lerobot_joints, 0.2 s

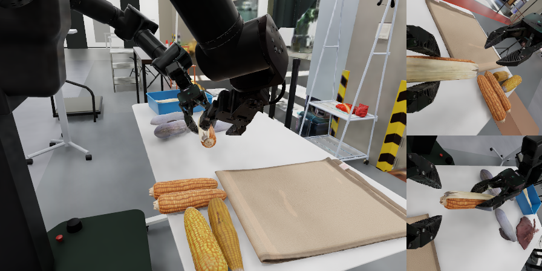R joints 64 -127 -20 -89 -79 -13 48, 419 -230 144, -3 73 -68, 94 -20 -26, 53. L joints -69 36 -101 -94 22 0 -16, 431 -99 96, 15 -81 -57, -86 18 -48, 42. Camera 189 -874 426, 26 88 -40, 96 -28 0
{"right_j1.pos": 63.9, "right_j2.pos": -126.7, "right_j3.pos": -19.9, "right_j4.pos": -89.2, "right_j5.pos": -79.4, "right_j6.pos": -12.8, "right_j7.pos": 48.2, "right_grip.pos": 56, "left_j1.pos": -68.7, "left_j2.pos": 35.9, "left_j3.pos": -101.5, "left_j4.pos": -93.8, "left_j5.pos": 21.7, "left_j6.pos": 0.4, "left_j7.pos": -15.9, "left_grip.pos": 45}

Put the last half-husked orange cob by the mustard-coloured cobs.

{"right_j1.pos": 67.4, "right_j2.pos": -127.4, "right_j3.pos": -20.6, "right_j4.pos": -90.0, "right_j5.pos": -78.9, "right_j6.pos": -15.1, "right_j7.pos": 44.3, "right_grip.pos": 57, "left_j1.pos": -68.7, "left_j2.pos": 35.8, "left_j3.pos": -101.5, "left_j4.pos": -93.8, "left_j5.pos": 21.7, "left_j6.pos": 0.4, "left_j7.pos": -15.9, "left_grip.pos": 42}
